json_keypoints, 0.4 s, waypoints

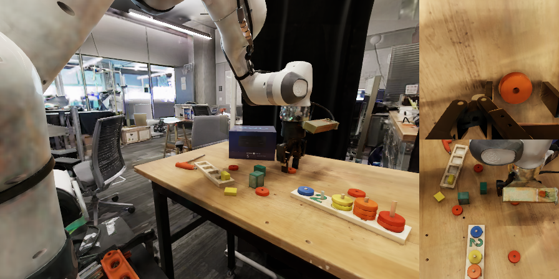R 678 5 13, -1 -1 -100, -100 8 0, 54. Camera 64 -299 254, 62 75 -21, 77 -64 -2
{"arm": {"points": [678.7, 5.8, 133.0, 714.9, 2.1, 12.8, 641.2, 8.3, 13.2]}}

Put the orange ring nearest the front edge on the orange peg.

{"arm": {"points": [678.7, 7.3, 132.9, 695.0, 5.4, 12.9, 661.1, 8.2, 13.0]}}
